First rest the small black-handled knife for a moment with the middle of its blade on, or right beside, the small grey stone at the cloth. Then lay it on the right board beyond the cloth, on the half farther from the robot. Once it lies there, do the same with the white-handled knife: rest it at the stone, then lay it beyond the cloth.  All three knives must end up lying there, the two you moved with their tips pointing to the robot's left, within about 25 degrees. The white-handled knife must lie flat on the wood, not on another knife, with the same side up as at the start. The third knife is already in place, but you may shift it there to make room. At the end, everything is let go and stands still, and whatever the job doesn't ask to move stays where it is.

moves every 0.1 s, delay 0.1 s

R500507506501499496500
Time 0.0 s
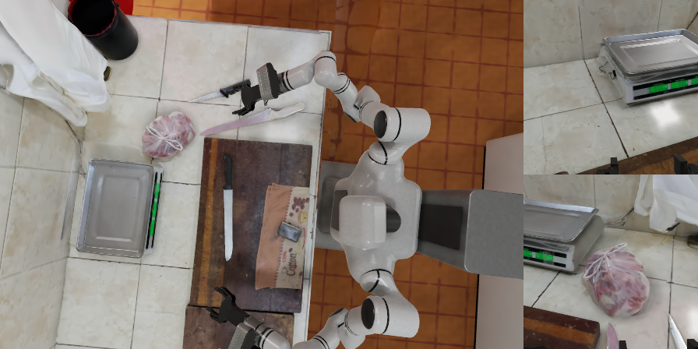C587 R477763322420558485479497598062e578750318 L463762165424558529536500593062e565748150

R501515513501498493500
R501520518502498490500
R501522520502498489500
R500523522503497488500
R501523523503497488500
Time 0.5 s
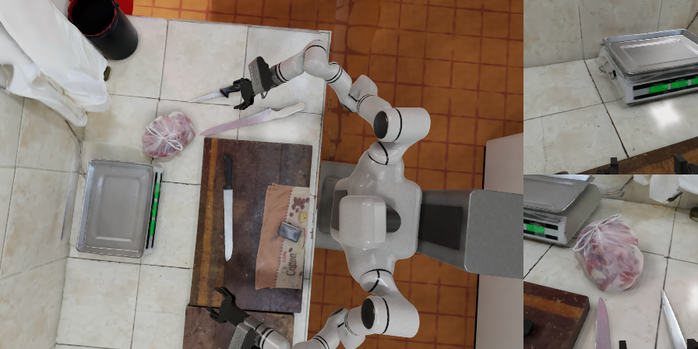C587 R477773330431570484476498597062e574745325 L463762165424558529536500593062e565748150

R501522523503497488500
R501523523503497488500
R500522521503497489500
R500518519503498490500
R500512514502499493500
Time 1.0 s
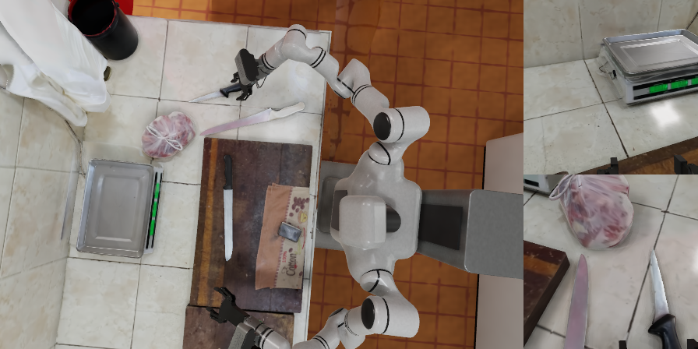C587 R478786342450585484470499595062e565737333 L463762165424558529536500593062e565748150

R499509512502499495495
R500510510502499495495
R500508509501499496500
R499506507501499496500
R499503504
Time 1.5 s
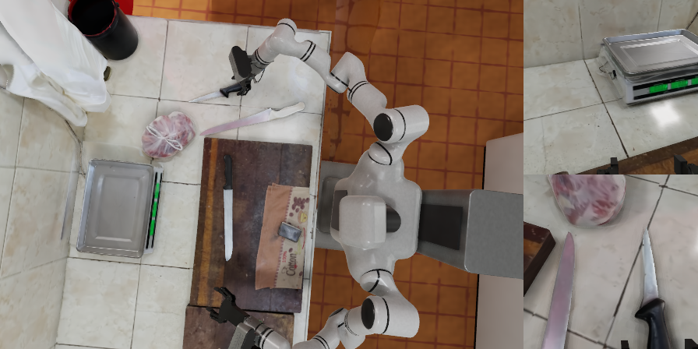C587 R478791346457589486468500595058e560732335 L463762165424558529536500593062e565748150

R499502503
R500505505501499498500
R501506506501499497500
R499504505
R500504505501500498500
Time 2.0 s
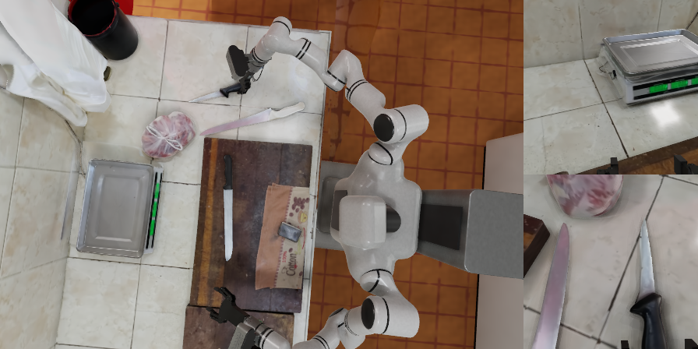C587 R478793348460591486467500594058e557730335 L463762165424558529536500593062e565748150

R500502503
hold
hold
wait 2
R496509500
R492515499
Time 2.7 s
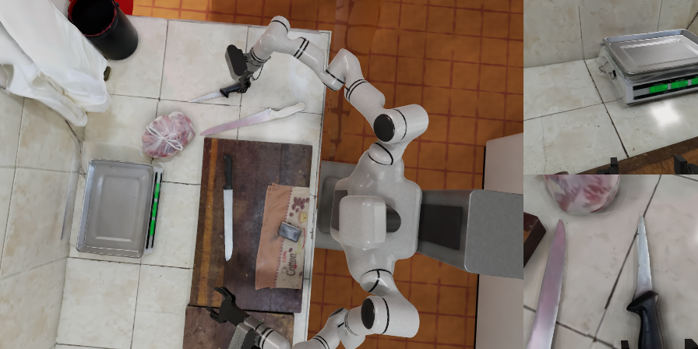C587 R478794349461591487467499594058e556729335 L463762165424558529536500593062e565748150

R493516496500499499500
R496513497
R498511498
R500510498
R500509498
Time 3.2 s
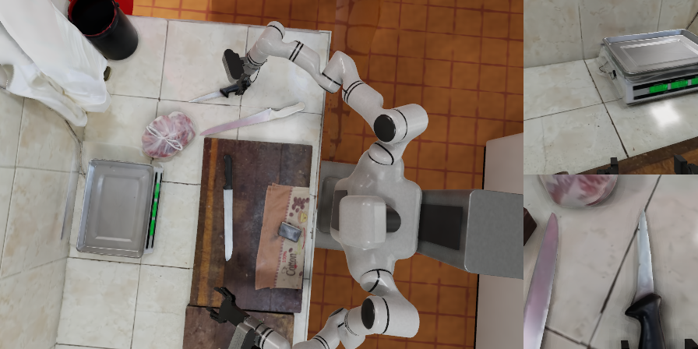C587 R475801349462592487466499594058e553729334 L463762165424558529536500593062e565748150

R500506498
R500505498
R499506498
R500508499
R501507498
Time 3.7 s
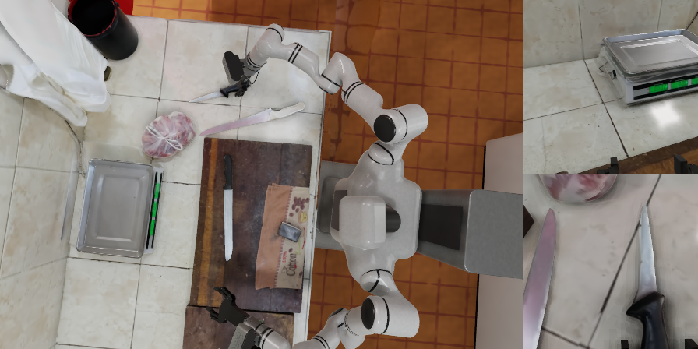C587 R475804349462592487466499594058e553730333 L463762165424558529536500593062e565748150

R501504498499500500460
R501502499499500500460
R500501499500500500460
R499499500500500500468
R499499499500500500468
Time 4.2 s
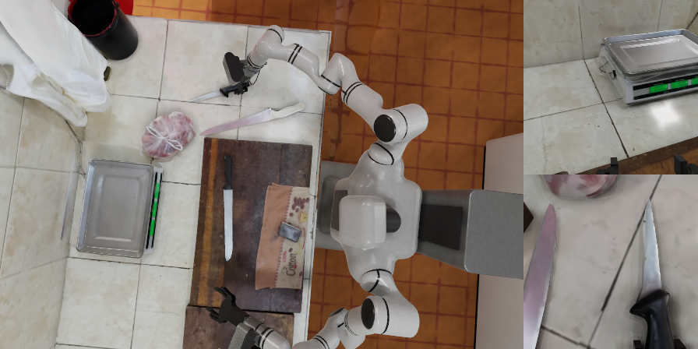C587 R475805349462592487466499594034e553730333 L463762165424558529536500593062e565748150

R500499499500500500468
R500500499
R501501500
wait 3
R503491498500499500490
R507481497500498500490
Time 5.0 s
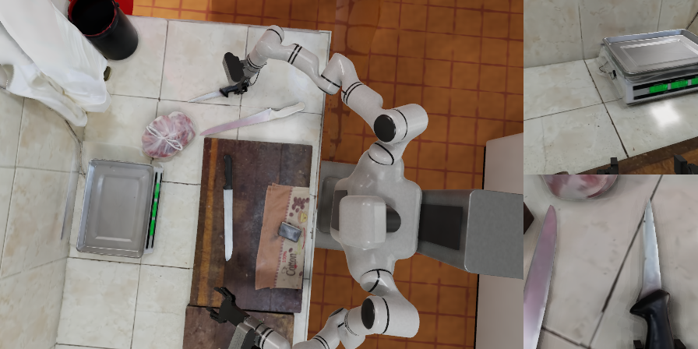C587 R476804348462592487465500594034e553730333 L463762165424558529536500593062e565748150

R512475493500495501490
R517475490500492501490
R520478485500491500490
R520480483500490500490
R519482479500489501490
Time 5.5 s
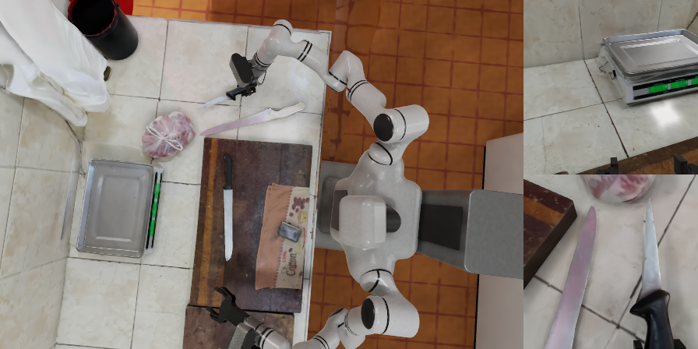C587 R485792341465592481452500588034e560731335 L463762165424558529536500593062e565748150

R519484477500489501490
R517487473499489500490
R515489471499489500490
R513491469500488500490
R513493468500488500490
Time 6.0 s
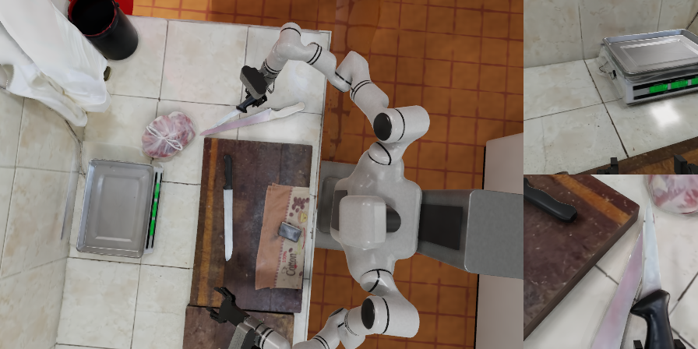C587 R493786328469592474435500576034e564734335 L463762165424558529536500593062e565748150

R511493467500488500490
R511494467500489500490
R510494466499489500490
R510494465499488501490
R510495465500488501490
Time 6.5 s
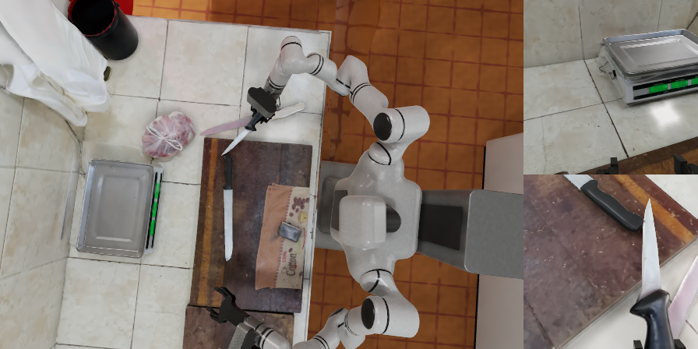C587 R499783311475592468421500561034e563736333 L463762165424558529536500593062e565748150

R510495466500488500490e499498501
R510495466499488500490e498496503
R510494469500488501490
R511495468500489501490
R511496466500488501490
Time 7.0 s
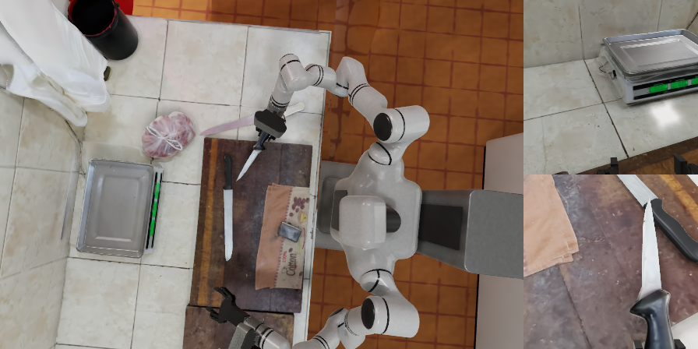C587 R506781294482592464410500544034e562736332 L463762165424558529536500593062e565748150

R511496466500488500490e493496501
R511496466499489500490e492494502
R510495469500489501490
R511496468500489501490
R511496465499488501490
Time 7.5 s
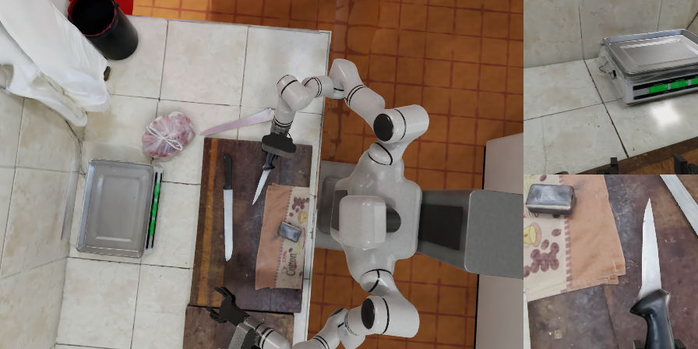C587 R512780278490592461403500525034e557735330 L463762165424558529536500593062e565748150

R511497466500488500490e485495495
R511498465500489500490e484493495
R510497467500489501490
R510499467499489501490
R510501466499489501490
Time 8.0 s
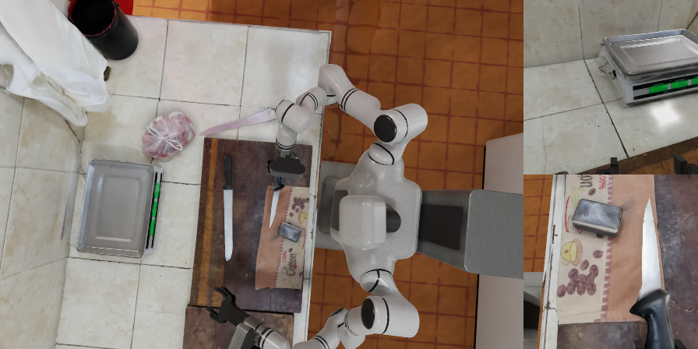C587 R519780261499592460400501506034e550735325 L463762165424558529536500593062e565748150

R509505466500489501490
R509507466499489501490
R505504480499494500490e493499492
R504508485500496500490e497501495
R504512486500496501490
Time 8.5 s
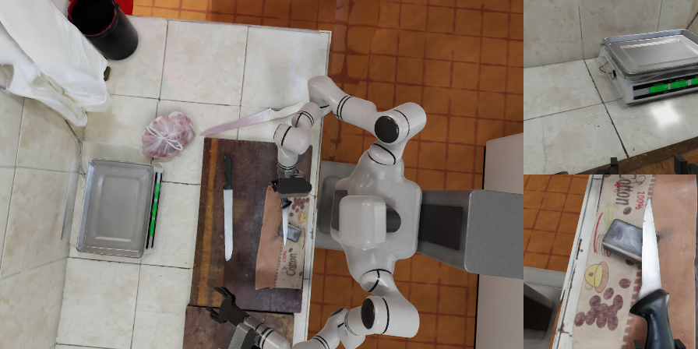C587 R522783249504592460400500492034e545736318 L463762165424558529536500593062e565748150

R504512485499496500490
R502511490499497500490
R501511494
R501510495
R501508496
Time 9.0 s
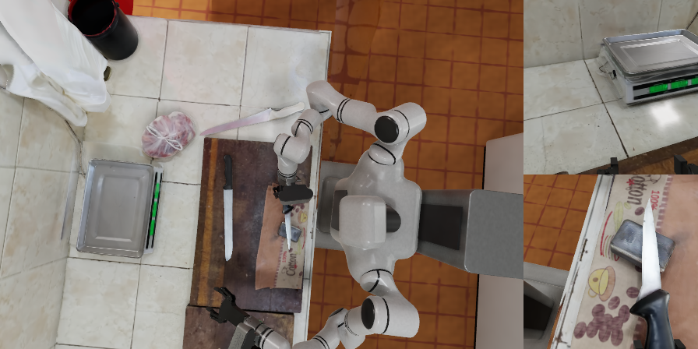C587 R524789244505592460401500486034e546738315 L463762165424558529536500593062e565748150

R501504498500499500490
R500504499
R500506499
R500507499
R500506499
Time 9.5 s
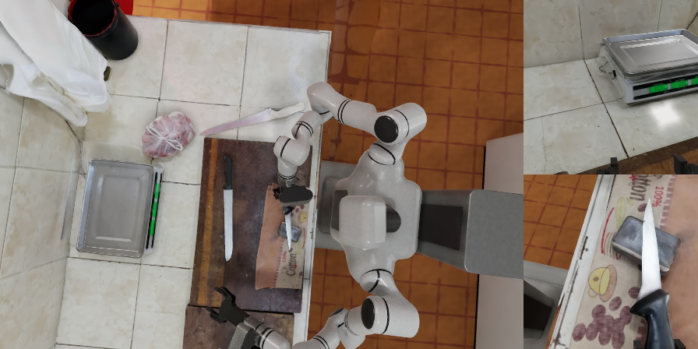C587 R524792243505592460401499485034e547739315 L463762165424558529536500593062e565748150

R499503499
hold
hold
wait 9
R499490501
R497480501
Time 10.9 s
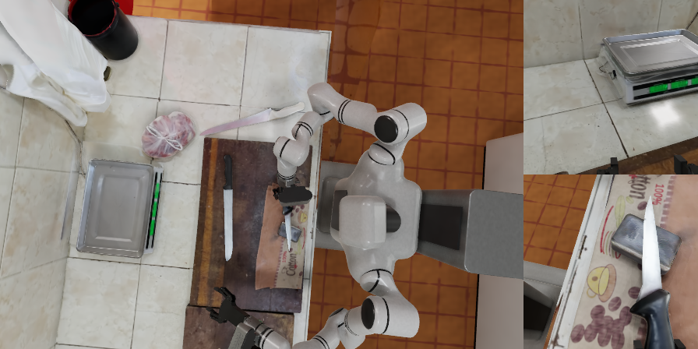C587 R524792243506592460401500486034e547738315 L463762165424558529536500593062e565748150

R489475502
R483475505500501500490
R476479508
R472483509500501501490
R470488510500502501490
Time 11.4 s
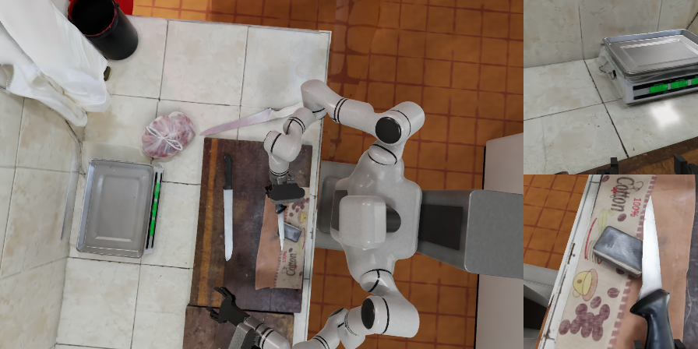C587 R514781246505592460401499487034e539732315 L463762165424558529536500593062e565748150

R470491509500502501490
R469493509500503501490
R468495509
R468496509500502501490
R468496508499503502490
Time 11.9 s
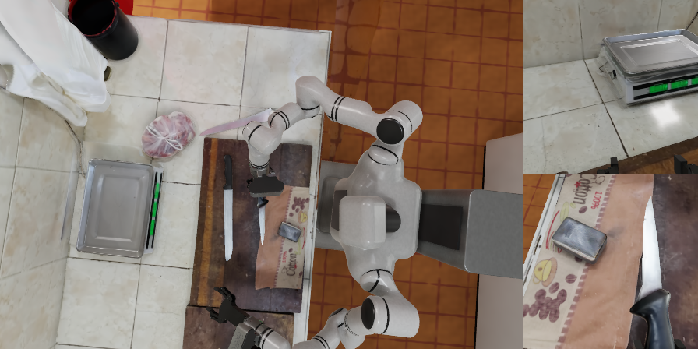C587 R498779251502592461400498490034e534725314 L463762165424558529536500593062e565748150

R467497508499503502490
R467498510500504502490
R467498509500504503490
R467499509500504503490
R466500509500505504490
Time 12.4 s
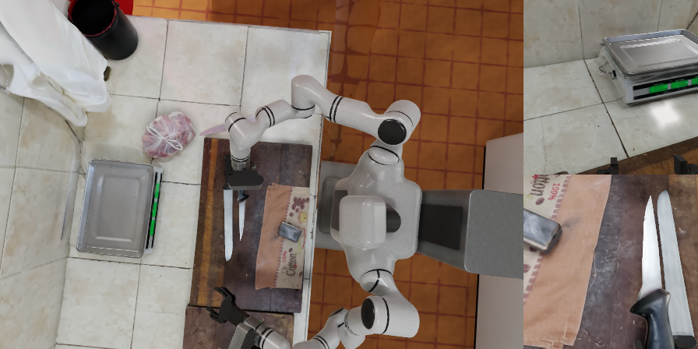C587 R482779256496592460400494496034e530720312 L463762165424558529536500593062e565748150

R466500509500505506490
R467502509500505505490
R468504510500505505490
R469507509501506504490
R470510508500506503490
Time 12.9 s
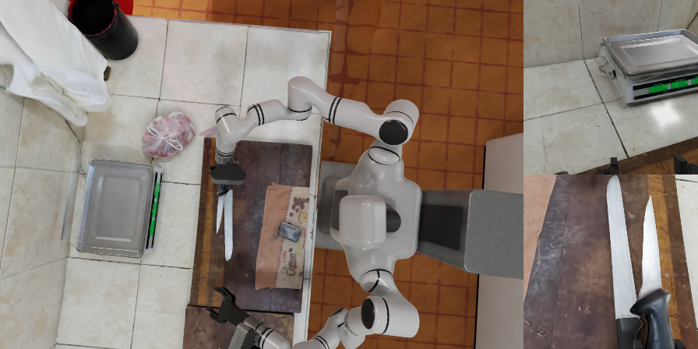C587 R467781260485591462401486504034e527717310 L463762165424558529536500593062e565748150

R483506503500503502490
R489509502500503501490
R488513501499503501490
R488514503500504501490
R492511500
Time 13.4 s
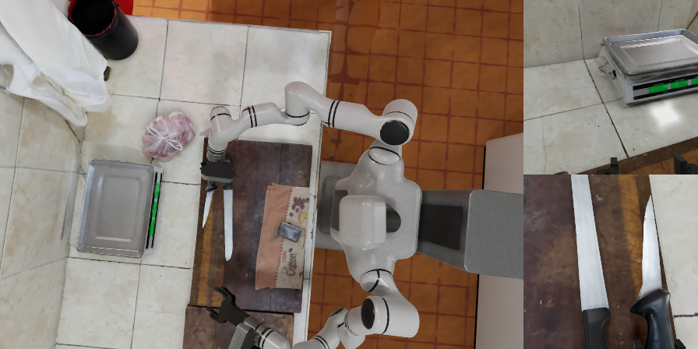C587 R457788264480591464402482511034e526715306 L463762165424558529536500593062e565748150

R496510499
R498509499
R498507499
R498504498
R499504498
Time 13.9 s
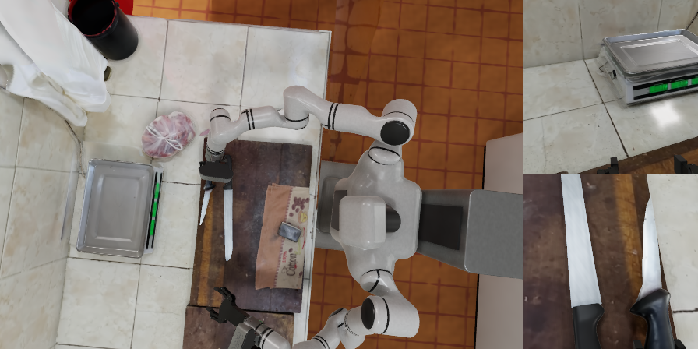C587 R456792264479591465402482512034e525716304 L463762165424558529536500593062e565748150

R499504497
R500505497499501500490
R499504497
R500503499499501500518
R500501499499500500518
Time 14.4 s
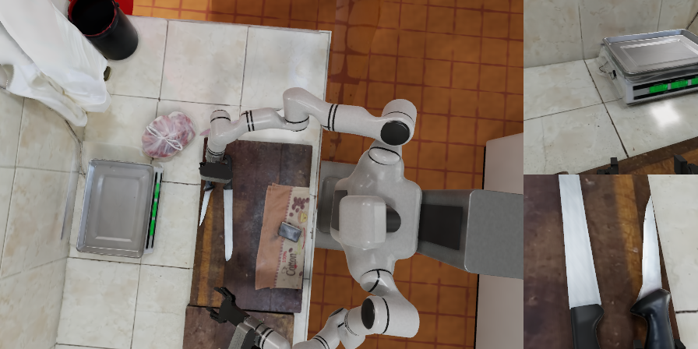C587 R455795264479591465402482513035e525716303 L463762165424558529536500593062e565748150

R500500499499500500515
hold
R500498498
R500498498
hold
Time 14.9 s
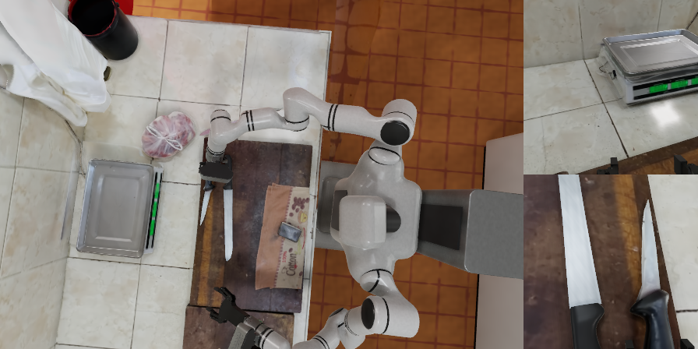C587 R455795263479591464402482512050e525716303 L463762165424558529536500593062e565748150

hold
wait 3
R501489501
R502479503501502500500
R505473509502505500500
R510473515503507499500
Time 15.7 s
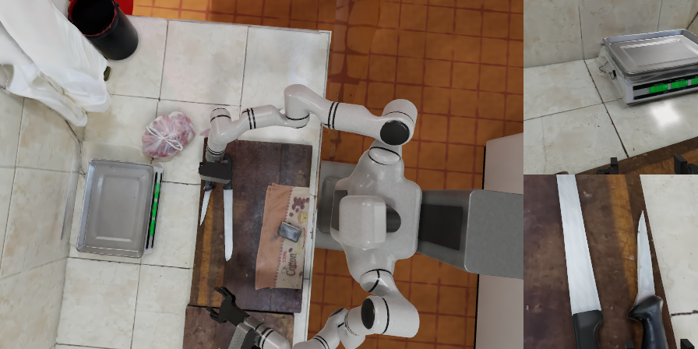C587 R457787264478591465403483517050e526716307 L463762165424558529536500593062e565748150

R515477521504509498500
R518480524504512497500
R521485526505512496500
R522487526506511495500
R522487525505511494500
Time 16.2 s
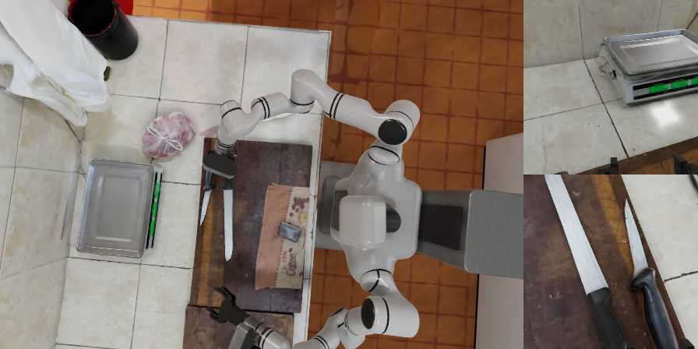C587 R466778273478594474407488535050e530716316 L463762165424558529536500593062e565748150

R522485525504511495500
R522485524503511497505
R522486523502510497505
R524490524502511497500
R524493525502512498500
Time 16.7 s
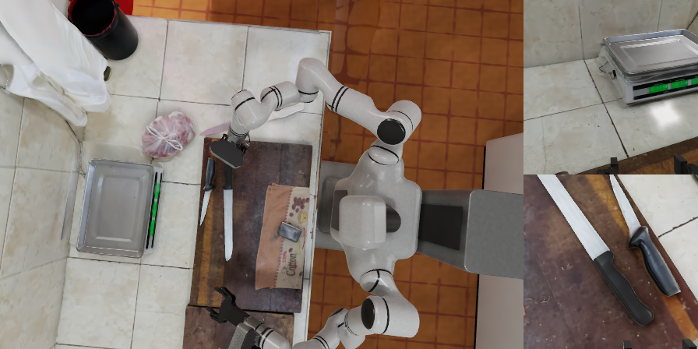C587 R479770286482597484417493556054e534715324 L463762165424558529536500593062e565748150

R525498526501512498500
R525502526501512498500
R526508525501511498500
R525511524501511498500
R525515524500511498500e526505520
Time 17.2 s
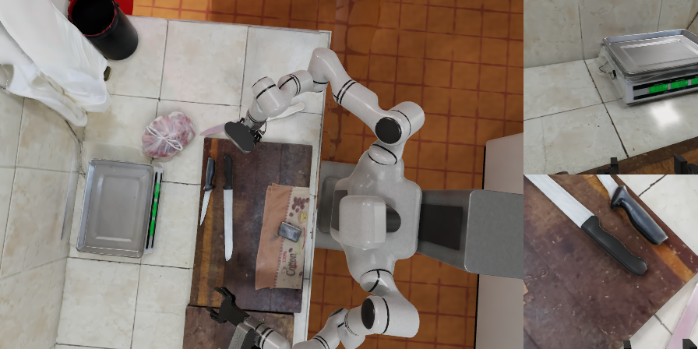C587 R492771299482598490431495572054e543719332 L463762165424558529536500593062e565748150

R523517522500510498500e528504520
R523519523501510498500
R522520521501510498500
R522522521500510498500
R521522519500510499500
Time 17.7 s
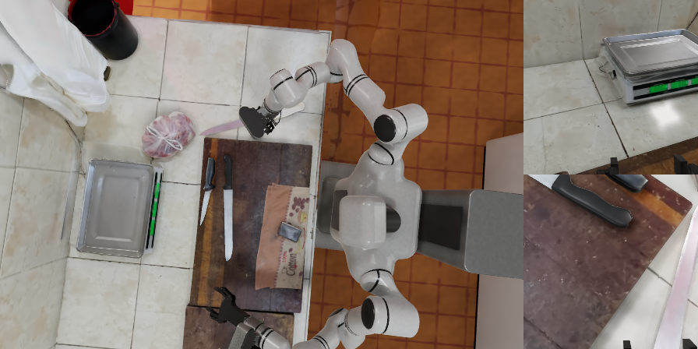C587 R503781310484598493445497584054e557723340 L463762165424558529536500593062e565748150

R521522519500510499500
R521522519500509499500e531508507
R521521519500509498500e530506505
R520518518500508498500
R514513513500506499500
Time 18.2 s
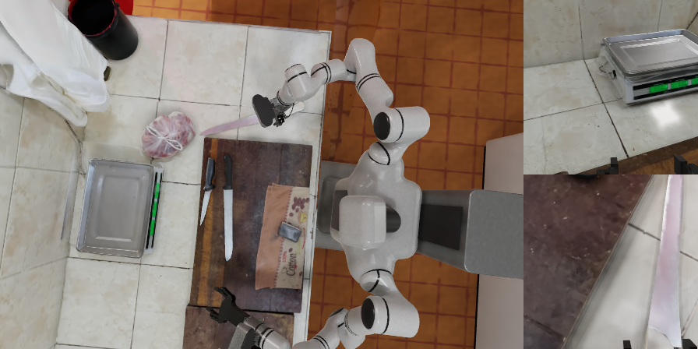C587 R513791320485599496460498592054e570727342 L463762165424558529536500593062e565748150

R511510509500505499500
R509508508499505500500
R508507508499505500500
R507506507500504499500
R503503503
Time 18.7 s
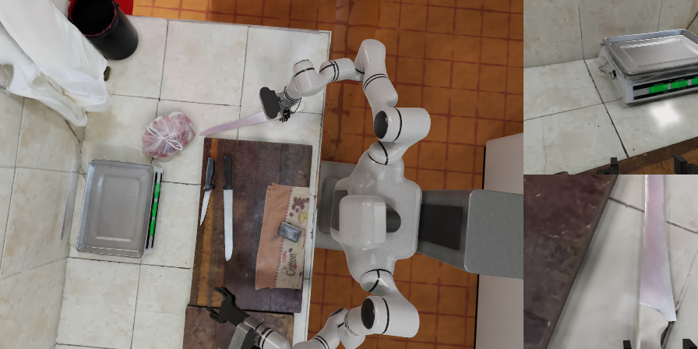C587 R518795324486599496467499594054e577729343 L463762165424558529536500593062e565748150

R502503503
R504503504500502500500
R505503505500503500500
R504502505500503500500
R504502505
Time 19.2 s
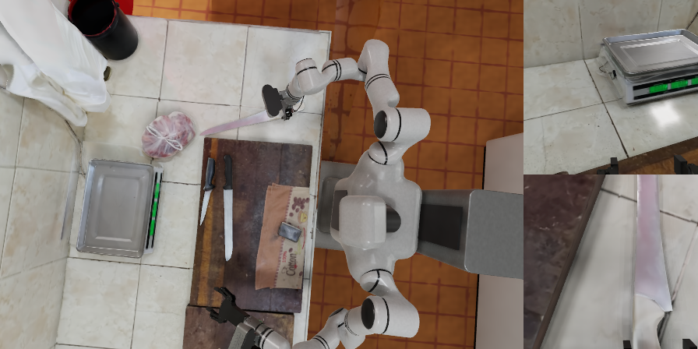C587 R520796326486599497470499595054e580729343 L463762165424558529536500593062e565748150

R502501503500501500500
hold
hold
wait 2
R496507498500501500500
R493512496
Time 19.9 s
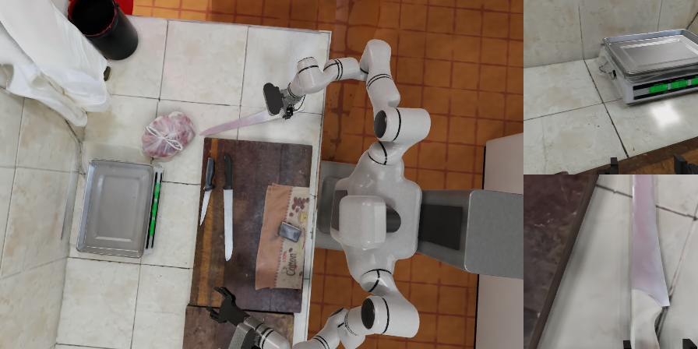C587 R521797327486599497472499596054e581730342 L463762165424558529536500593062e565748150

R494512494
R496510496
R498510497
R499509498499501500500
R500508499
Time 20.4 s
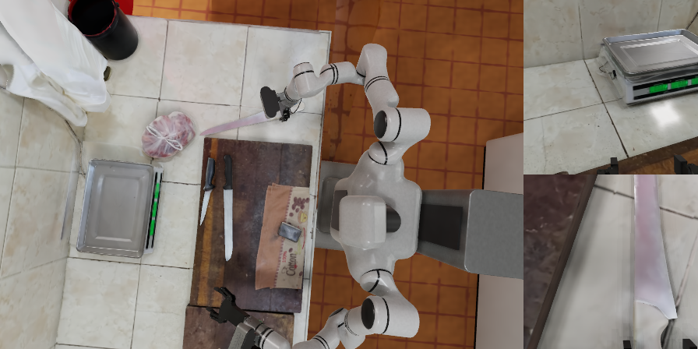C587 R518802325486599497473500596054e580732341 L463762165424558529536500593062e565748150

R501508499
R502508499
R502508499
R501506499
R501503499500500499460
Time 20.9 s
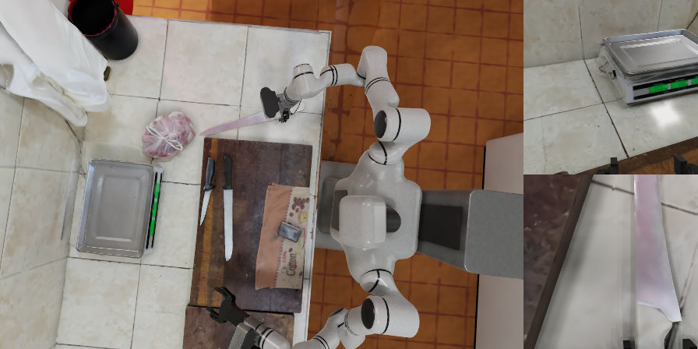C587 R518805325486599496474500596054e581733340 L463762165424558529536500593062e565748150

R501501499500499499460
R500501499500499500460
R500501499500500500467
R500501499500500500467
R500501499500500500467
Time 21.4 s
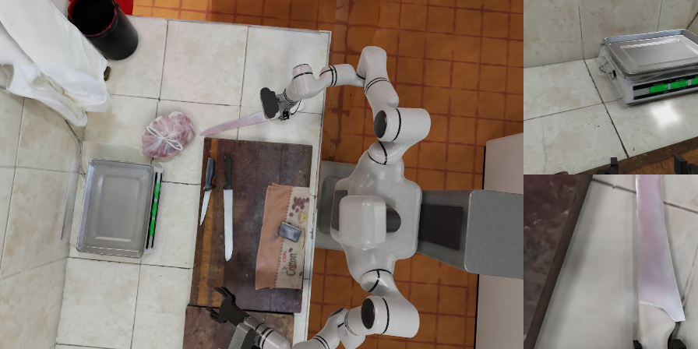C587 R518805325487599496474500596035e580733340 L463762165424558529536500593062e565748150

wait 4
R500490499
R500479499
R497469499500498501490
R497466498501497500490
R496466494501495500490
R494466491500493501490
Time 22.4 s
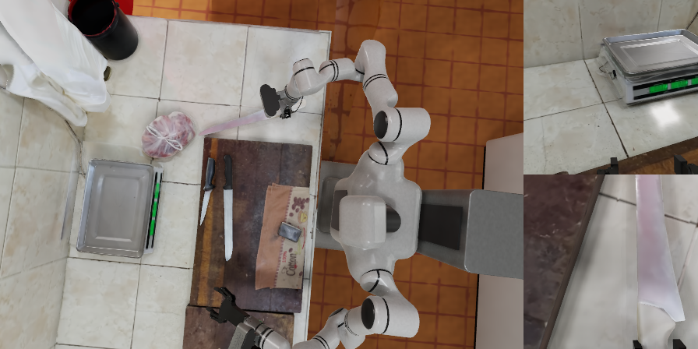C587 R519791323488599496471500596035e575728343 L463762165424558529536500593062e565748150

R493472483500488501490
R492477477501484501490
R494484471500482500490
R495489469500481500490
R497492468500480500490e479487500
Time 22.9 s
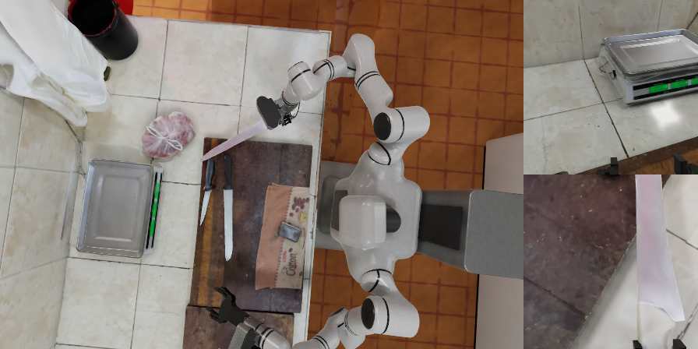C587 R516782313489599493450500586035e565723343 L463762165424558529536500593062e565748150

R497493467500480501490e479486499
R496493470501480501490
R497493468500480501490
R499494466500480501490
R500495466500480500490
